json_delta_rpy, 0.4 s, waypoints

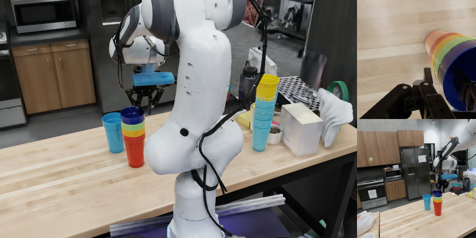R 452 37 230, -3 8 -100, 0 100 8, 32. Camera -673 245 867, 82 -25 -51, -29 -96 -1

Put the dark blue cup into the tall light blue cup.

{"arm": {"position": {"x": 2.5, "y": 1.5, "z": -6.4}, "rotation": {"roll": 0.5, "pitch": -1.6, "yaw": -0.5}, "grip": 0.36}}
